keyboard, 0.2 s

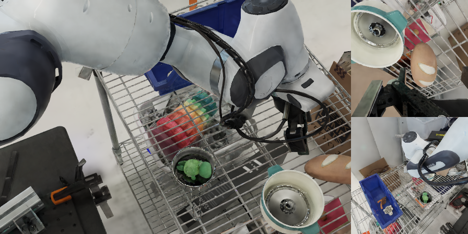R 266 782 440, 38 91 -16, 24 7 97, 79. Camera 904, 0 85 53, 100 0 0

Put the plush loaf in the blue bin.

> d2 f2 s4 k1 q1
